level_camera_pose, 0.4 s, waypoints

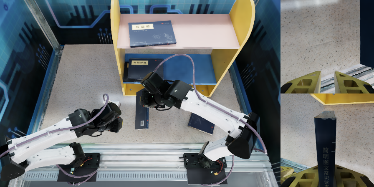R 14 731 380, -40 86 32, 91 40 9, 9. L -115 797 308, 32 87 37, 94 -24 -26, 16. Camera 945, -1 86 50, 100 1 0
R504683345460586532591540509009 L471699327532587537594476474016

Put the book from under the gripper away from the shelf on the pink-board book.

R509670345466579551592516537000 L476703327545586525589459482000
